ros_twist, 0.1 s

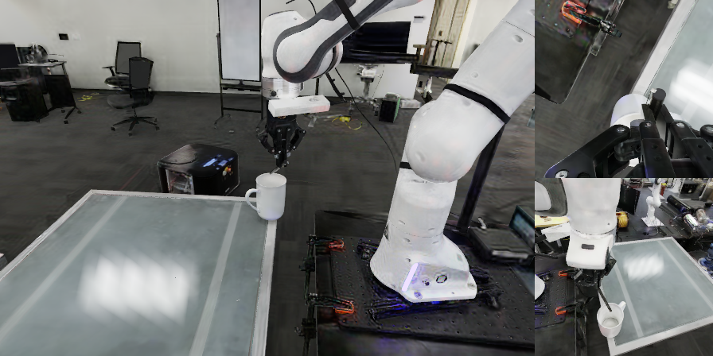R 302 -165 218, -4 6 -100, 89 46 -1, 10. Camera 267 599 580, 8 -88 -47, -100 -10 1

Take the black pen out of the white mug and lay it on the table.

twist: {linear: {x: 0.004, y: -0.006, z: -0.004}, angular: {x: -0.01, y: -0.02, z: 0.03}}
gripper: {position: 0.000}
